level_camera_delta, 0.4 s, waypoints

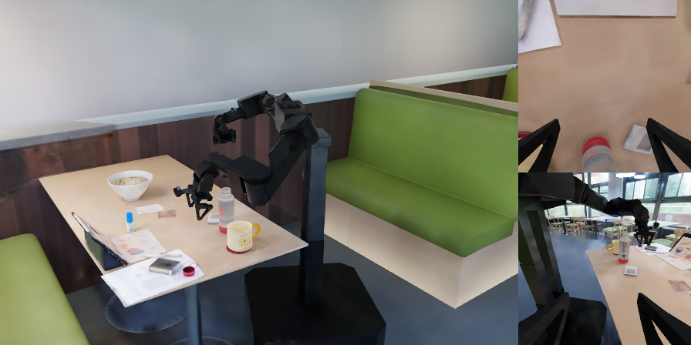R -159 651 2247, 28 2 -96, -96 0 -28, 70. L -245 760 1650, -26 96 8, -46 -20 87, 90. Base. Camera 879, 0 34 94, 100 0 0

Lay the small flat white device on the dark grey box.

R500500500500500500502 L515495562493549491502
